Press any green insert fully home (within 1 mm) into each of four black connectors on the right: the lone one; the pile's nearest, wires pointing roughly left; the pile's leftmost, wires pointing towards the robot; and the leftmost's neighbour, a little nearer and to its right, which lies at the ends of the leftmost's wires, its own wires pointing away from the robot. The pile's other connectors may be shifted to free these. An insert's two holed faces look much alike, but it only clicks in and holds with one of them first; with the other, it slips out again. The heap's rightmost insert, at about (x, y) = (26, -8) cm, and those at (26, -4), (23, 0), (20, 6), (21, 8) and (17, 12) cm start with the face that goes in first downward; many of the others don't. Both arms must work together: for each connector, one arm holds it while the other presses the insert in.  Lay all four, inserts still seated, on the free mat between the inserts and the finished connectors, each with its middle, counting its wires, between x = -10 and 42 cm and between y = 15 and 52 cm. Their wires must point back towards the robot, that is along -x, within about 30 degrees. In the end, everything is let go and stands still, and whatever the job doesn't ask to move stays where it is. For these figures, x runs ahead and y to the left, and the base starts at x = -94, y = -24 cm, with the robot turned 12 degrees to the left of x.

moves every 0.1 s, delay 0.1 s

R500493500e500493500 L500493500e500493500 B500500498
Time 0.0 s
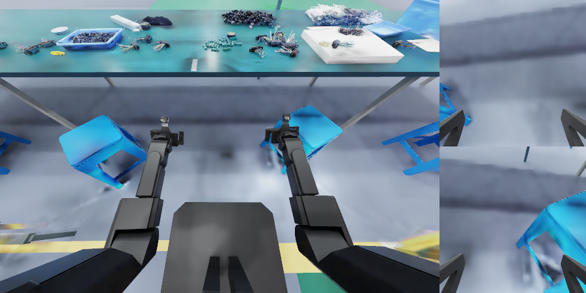C560 R578626351510550586599485498099e584604232 L440629347489555583599515503099e436605230

R500489499e500486500 L500486500e500486500
R500482499e500479500 L500479500e500479500
R500476499e499473500 L500473500e500473500
R500471499e499469500 L500469500e500469500
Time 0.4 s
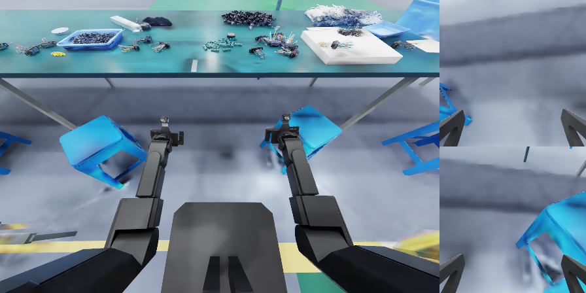C559 R577625352511550586599485497099e582604234 L439629350490555583599515502099e434604232

R500467499e500465500 L500465500e500465500
R499463500e499461500 L500462500e500461500
R500460500e499457500 L501457501e500457500
R501460500e499453499 L500455502e501453500
